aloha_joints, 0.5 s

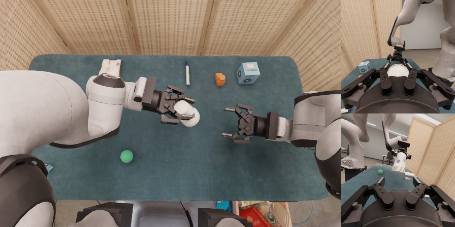R joints -13 26 -16 -136 71 78 136, 410 -200 160, 10 99 -3, 97 -9 24, 85. L joints -15 10 6 -138 -88 98 103, 422 -60 234, -11 -98 -16, -99 11 0, 50. Camera 171 -1 835, 36 0 -93, 6 -100 2
[-0.269, 0.180, 0.105, -2.415, -1.544, 1.719, 1.800, 0.58, -0.229, 0.461, -0.276, -2.368, 1.239, 1.365, 2.377, 1.00]

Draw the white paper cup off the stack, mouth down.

[-0.317, 0.244, 0.037, -2.353, -1.669, 1.744, 1.807, 0.58, -0.263, 0.625, -0.232, -2.278, 1.289, 1.247, 2.558, 1.00]
